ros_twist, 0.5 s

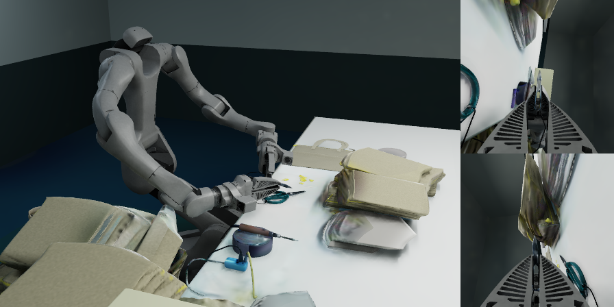R 602 -180 111, 60 80 -6, -14 2 -99, 10. L 566 -123 116, 31 -95 -8, 14 -3 99, 40. Camera 998 -1730 808, -32 88 -34, 94 34 0

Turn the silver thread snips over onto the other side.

right_twist: {linear: {x: 0.000, y: 0.000, z: 0.000}, angular: {x: 0.00, y: 0.00, z: 0.00}}
right_gripper: {position: 0.006}
left_twist: {linear: {x: 0.008, y: -0.031, z: -0.002}, angular: {x: 0.00, y: 0.00, z: 0.00}}
left_gripper: {position: 0.039}
